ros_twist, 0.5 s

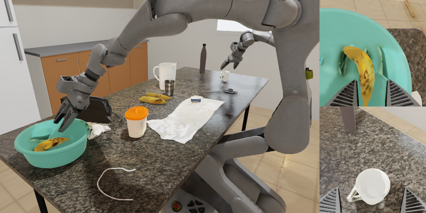R 418 -713 118, 45 -49 -74, -71 -70 3, 100. L 661 579 96, 40 45 -80, 92 -26 31, 46. Camera -111 962 505, 53 -75 -40, -81 -58 0

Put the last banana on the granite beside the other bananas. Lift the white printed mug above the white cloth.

right_twist: {linear: {x: 0.045, y: -0.050, z: -0.086}, angular: {x: 0.04, y: -0.02, z: -0.04}}
right_gripper: {position: 0.101}
left_twist: {linear: {x: 0.026, y: 0.063, z: -0.103}, angular: {x: -0.02, y: 0.02, z: 0.15}}
left_gripper: {position: 0.041}
